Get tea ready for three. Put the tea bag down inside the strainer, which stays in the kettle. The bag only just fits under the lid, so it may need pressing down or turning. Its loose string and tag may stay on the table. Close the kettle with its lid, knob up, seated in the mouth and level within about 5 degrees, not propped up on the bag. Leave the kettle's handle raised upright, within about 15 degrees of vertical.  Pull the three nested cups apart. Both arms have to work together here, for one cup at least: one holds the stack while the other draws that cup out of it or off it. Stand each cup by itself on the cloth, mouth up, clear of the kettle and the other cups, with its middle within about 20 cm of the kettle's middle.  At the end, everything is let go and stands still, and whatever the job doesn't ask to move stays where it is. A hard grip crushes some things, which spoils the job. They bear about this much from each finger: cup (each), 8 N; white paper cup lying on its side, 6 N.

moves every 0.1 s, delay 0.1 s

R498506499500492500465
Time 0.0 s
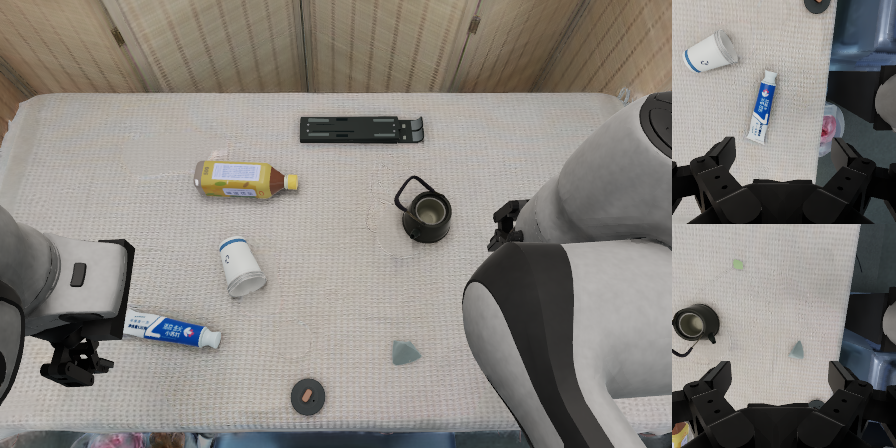C567 R550642283500600501508501400085e559559164 L428646271500600497505497400085e434560155

R496511498501484499465
R493516497501476499469
R493521496502473498478
R494524495502471498488
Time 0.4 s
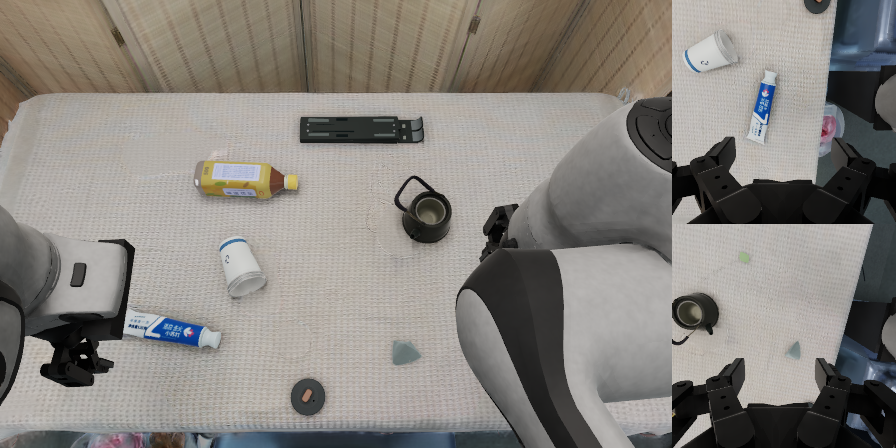C567 R548643283500600502522502402058e560559164 L428646271500600497505497400085e434560155

R495524495502471498500
R495523495502471498500
R495522495502470498500
R495522495502470498500
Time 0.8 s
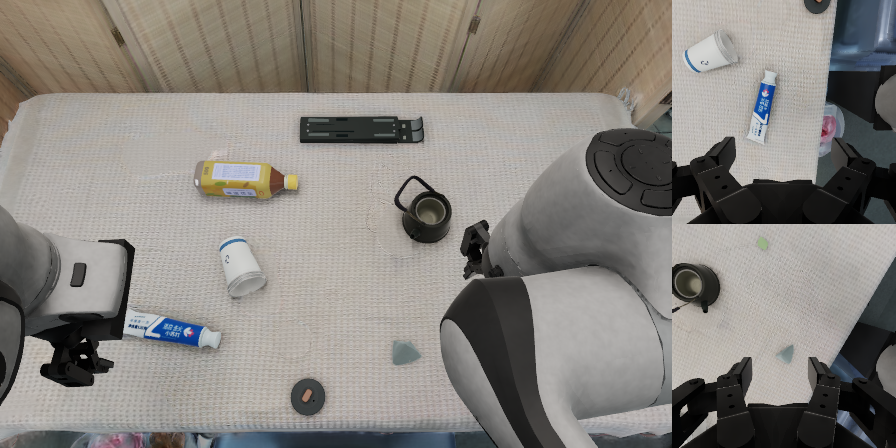C567 R546649282501600503548502412050e563559164 L428646271500600497505497400085e434560155

R494522494502470498500
R494523494502470498500
R494523494502470497500
R494522494502471497500
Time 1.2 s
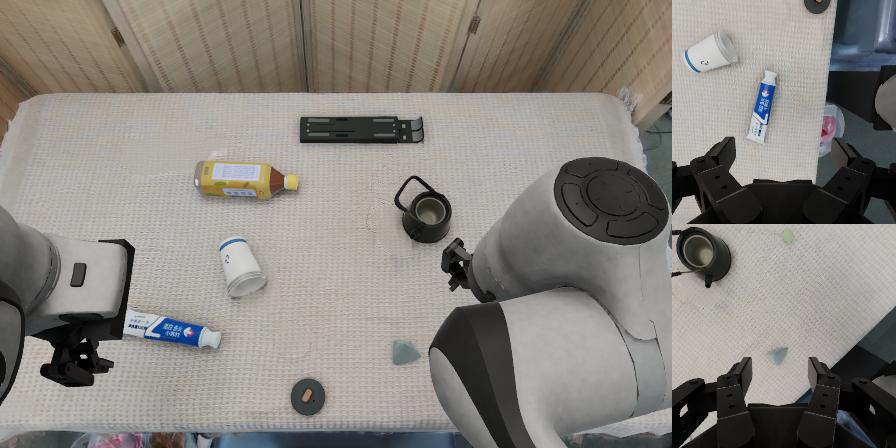C567 R543655281502600504571502430050e566559165 L428646271500600497505497400085e434560155

R494522494502471497500
R494522495501470498500
R494522495501470498500
R494523495501470497500
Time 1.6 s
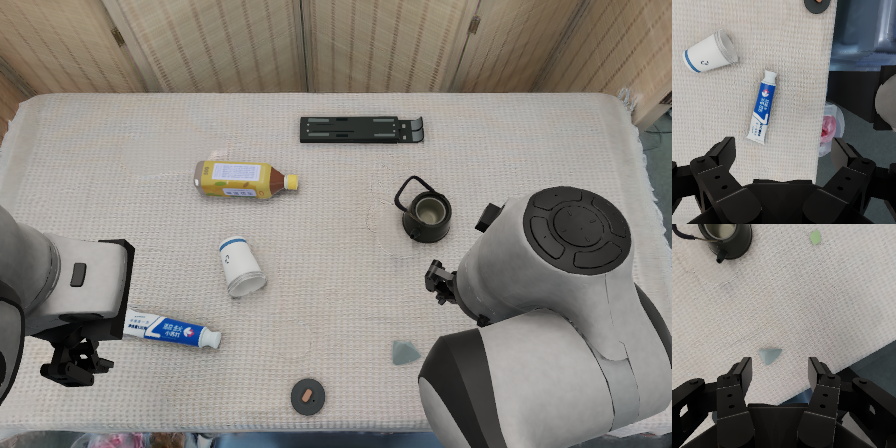C567 R541660280503600506588500452050e569560166 L428646271500600497505497400085e434560155

R494523495501470497500
R493524496501470497500
R493524496500471497500
R493525496500471497500
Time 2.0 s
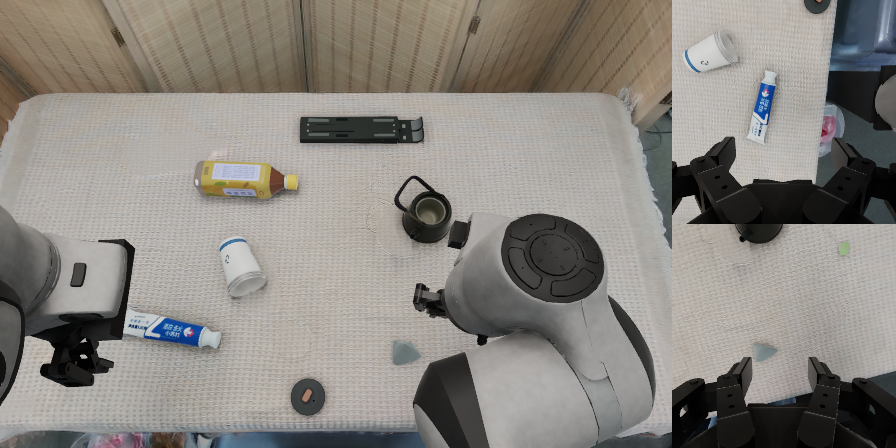C567 R539665278504600509598498479050e572559167 L428646271500600497505497400085e434560155

R493525496500471496500
R493525496500470496500
R493525496499470496500
R493525496499470496500
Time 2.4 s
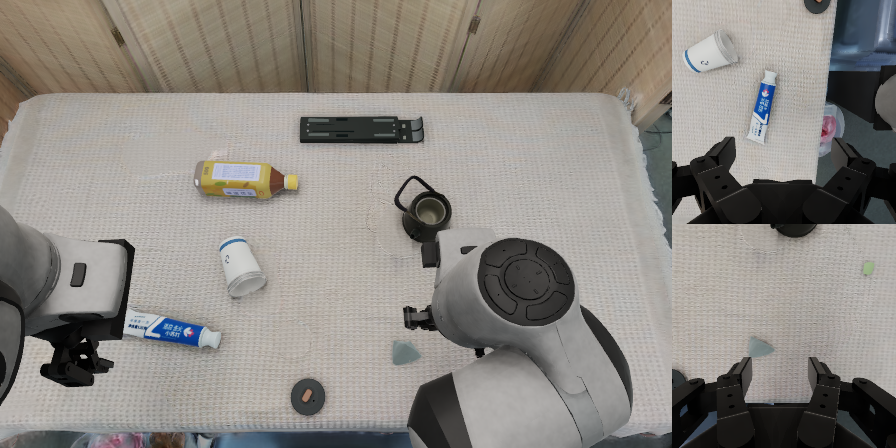C567 R537670277505599511600494507050e574559170 L428646271500600497505497400085e434560155

R493525497499471496500
R493525497499471496500
R493525496499471496500
R493525496499470496500
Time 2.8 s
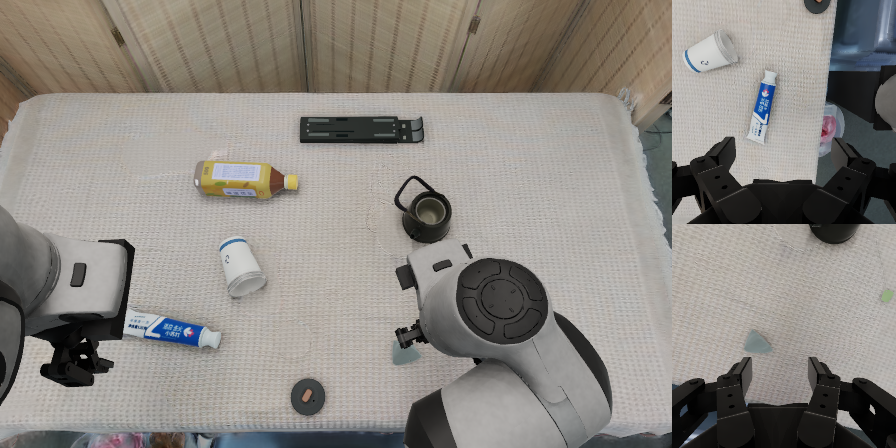C567 R535676276506599512593490535050e575557174 L428646271500600497505497400085e434560155

R493525496499470496500e502493527
R493525496499470495500e501492528
R492525495498471495500
R494520496498479497500
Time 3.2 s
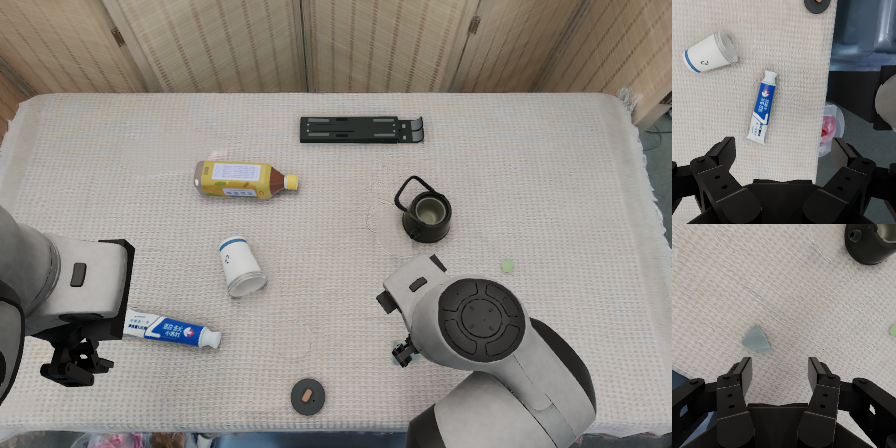C567 R533681275507599514579486560050e575556180 L428646271500600497505497400085e434560155

R494519497498481497500
R496518498499481497500
R496517497499481497500
R497515497499486498500
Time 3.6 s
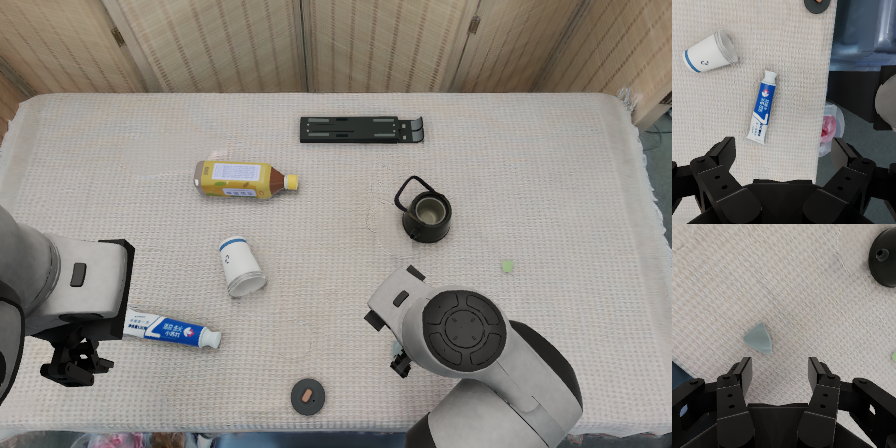C567 R531685275508599515565484574050e574554184 L428646271500600497505497400085e434560155

R497514497498487498500
R497514497499487498500
R496514497499486498500
R496515497499485498500e497497520
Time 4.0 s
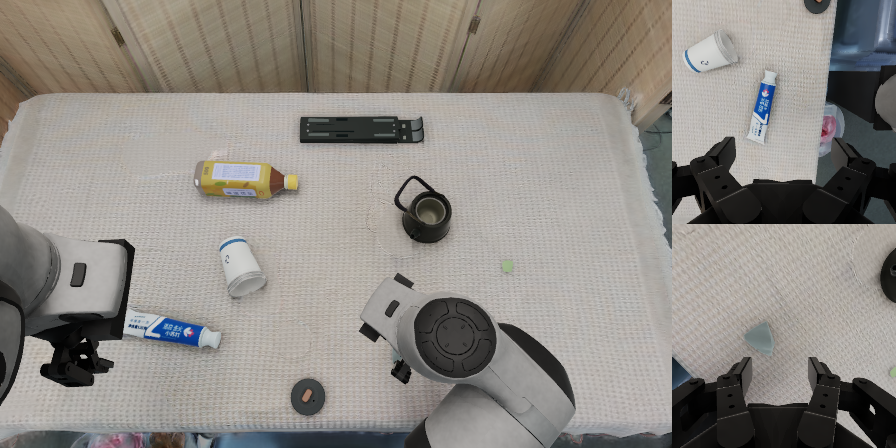C567 R530688274508598516556482581050e573554187 L428646271500600497505497400085e434560155

R497513497498488498500e499497518
R498511497498492499500
R499508498499495500500
R500505500499497500500
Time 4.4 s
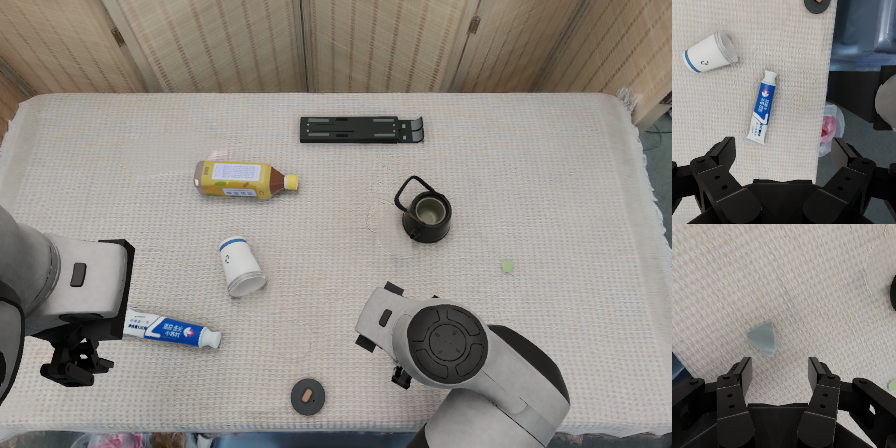C567 R529690273509598516548482586050e572553190 L428646271500600497505497400085e434560155

R500505500
R500505500
R500504500
R500503500
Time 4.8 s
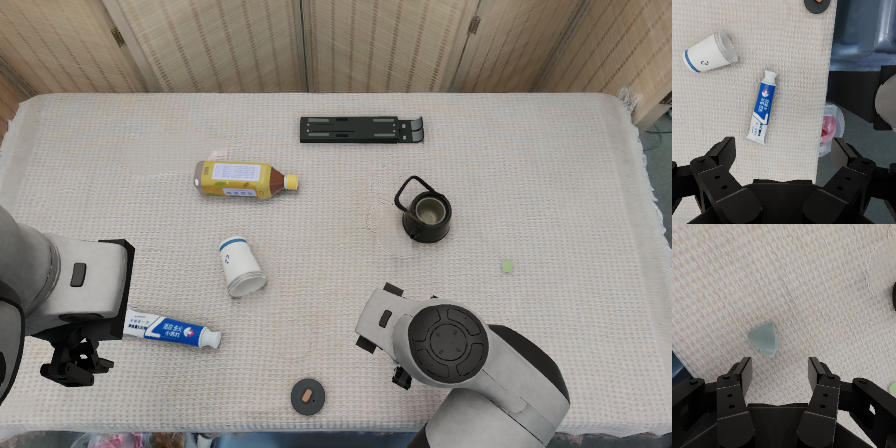C567 R529690273508598515546483587050e572553191 L428646271500600497505497400085e434560155

hold
hold
hold
hold
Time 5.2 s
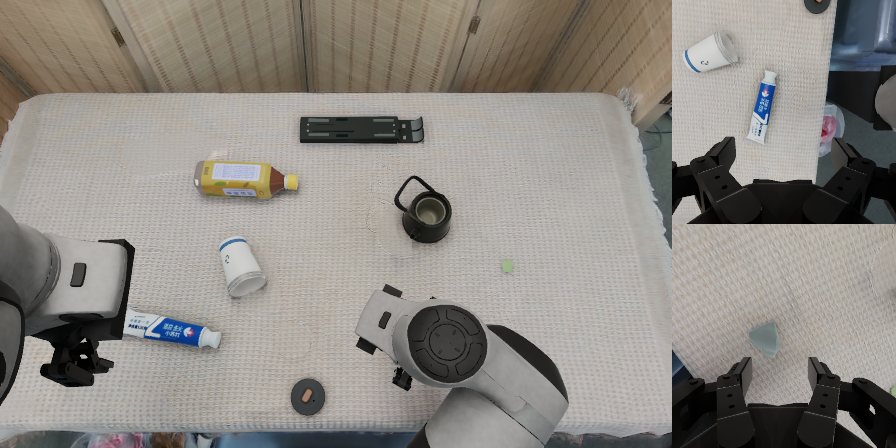C567 R529691273508599515545483587050e572553193 L428646271500600497505497400085e434560155

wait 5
R500515499500503500500
R499527499500505500500
R500531498500506500500
R501535497499505499500
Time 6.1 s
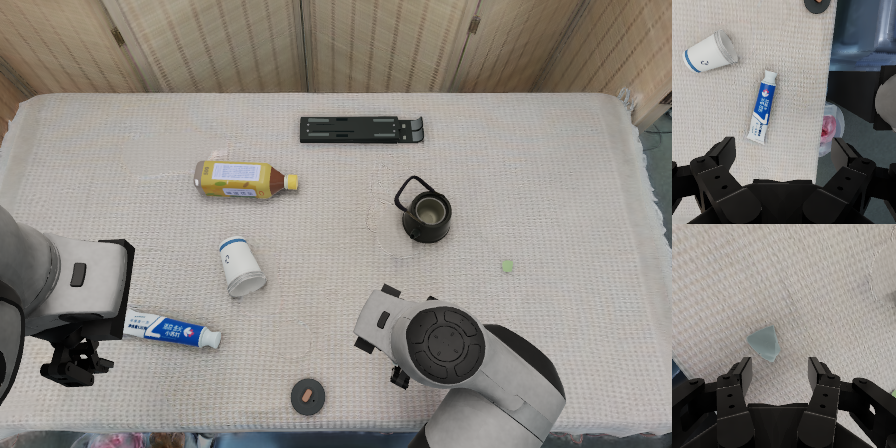C567 R529694274507598516546483587050e569552196 L428646271500600497505497400085e434560155

R501533498499504499500
R500529500500504499500
R500521502500504499500
R500518502500504500500
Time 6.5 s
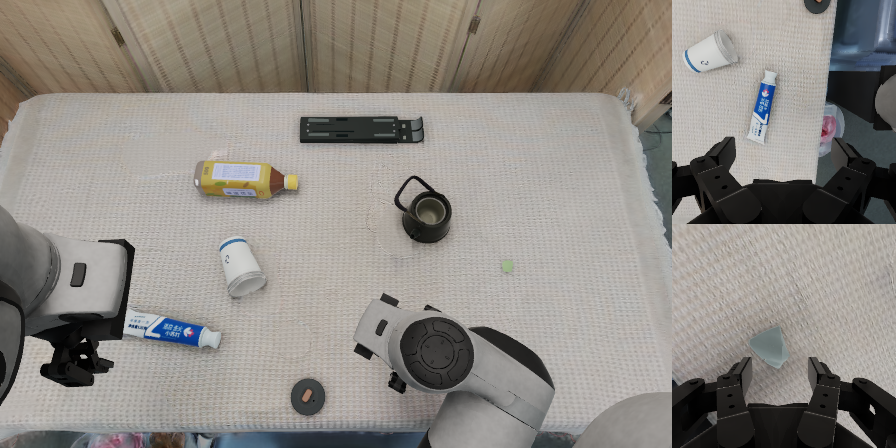C567 R529702272508598515547483587050e561551206 L428646271500600497505497400085e434560155

R499515503500503500500
R499514502501503500500
R499513502501503500500
R498513501500503501500
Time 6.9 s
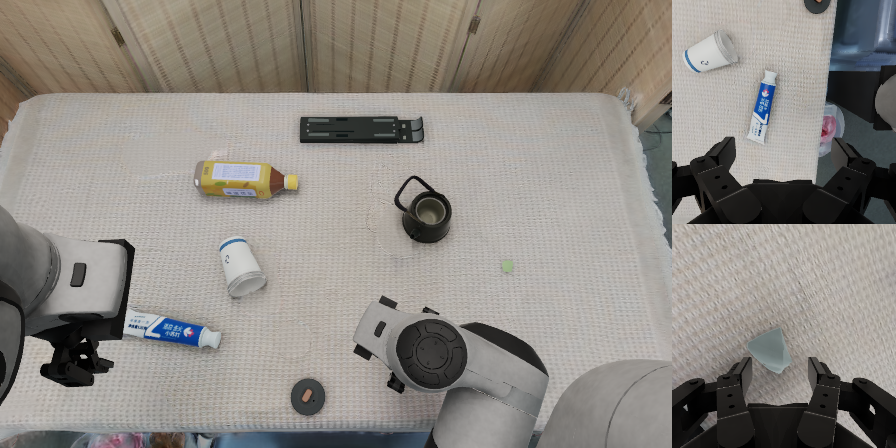C567 R530706273509598515547482587050e556552213 L428646271500600497505497400085e434560155

R498512501500503501500
R498512502500503501500
R498509502500504501500
R498506502500504501500
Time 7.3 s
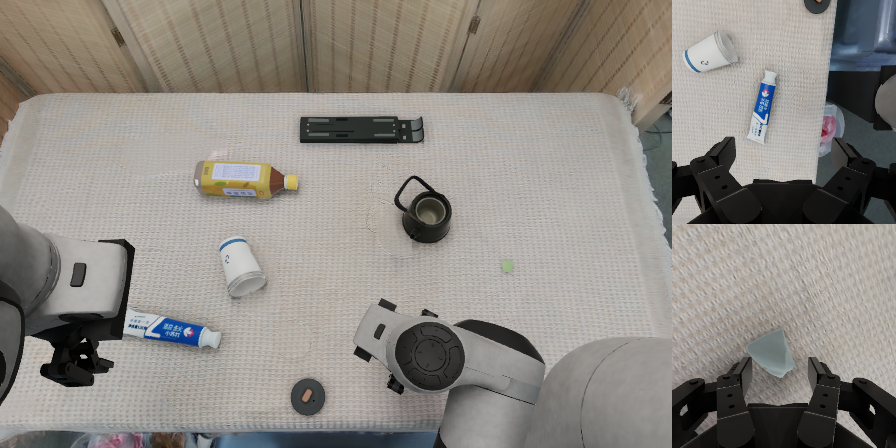C567 R530709273509598515547482587050e554553218 L428646271500600497505497400085e434560155

R497503502500503501500
R497501501501503501500
R497500501501503501500
R497500501501503501500
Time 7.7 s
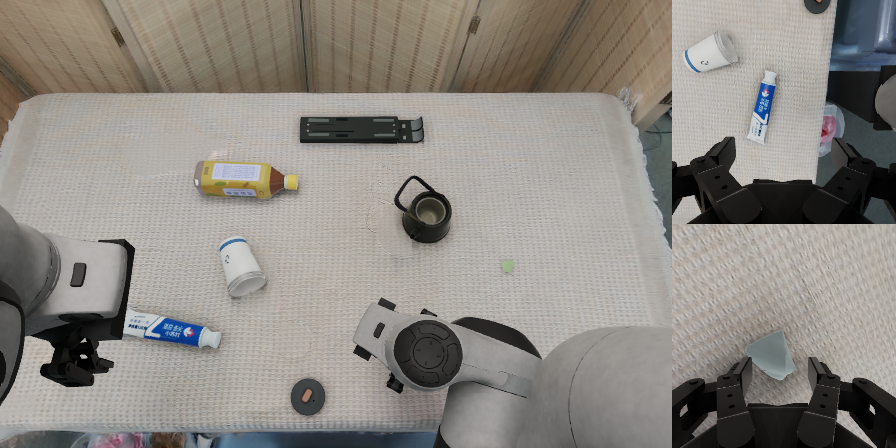C567 R530710273509598515547483586050e553553220 L428646271500600497505497400085e434560155

R498500501
hold
hold
hold
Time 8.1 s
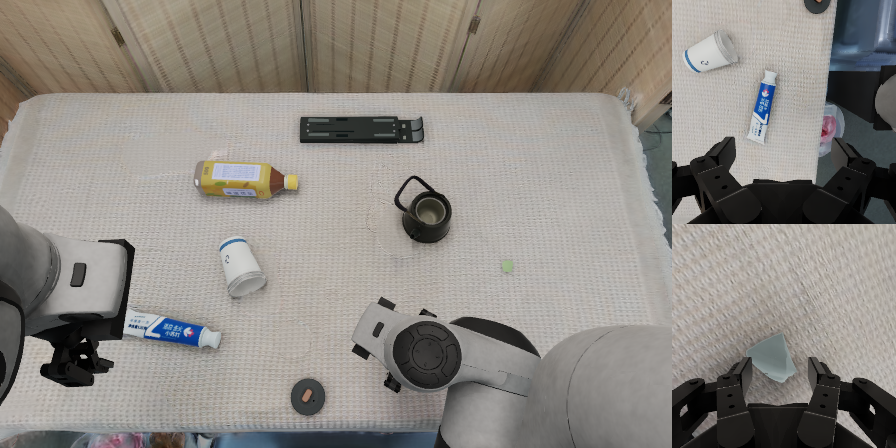C567 R529710273509598515549483585050e552553220 L428646271500600497505497400085e434560155

R500500500500500500460
R500500500500500500460
R500500500500500500460
R500500500500500500463
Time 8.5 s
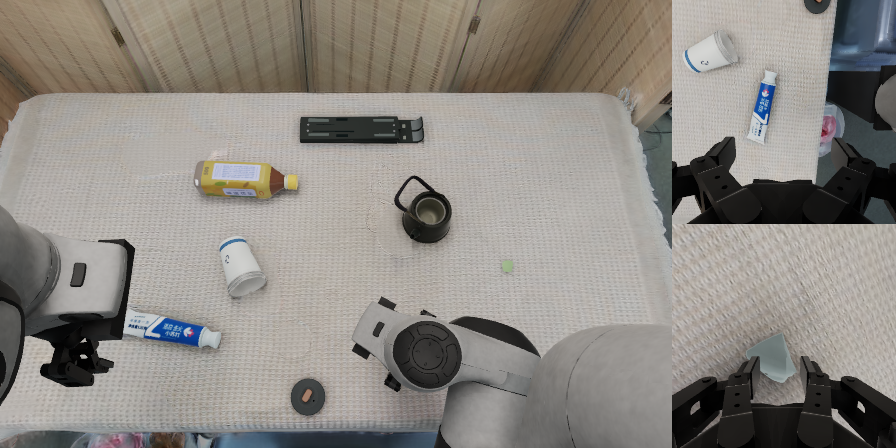C567 R529710273509598515550483585032e552553220 L428646271500600497505497400085e434560155

R500500500500500500472
R500500500500500500482
R500500500500500500490
R501500499500500500493
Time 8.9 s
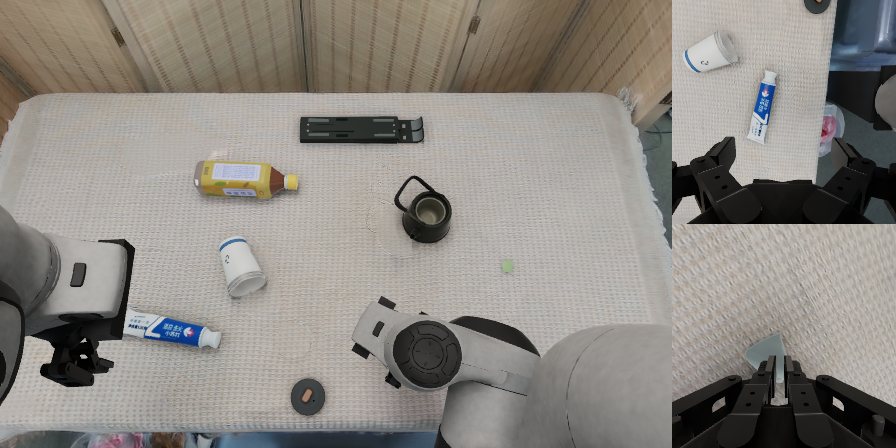C567 R529710273509598515550483585007e552553220 L428646271500600497505497400085e434560155

R501500498500500500494
R501500498
R501501498
R501501498
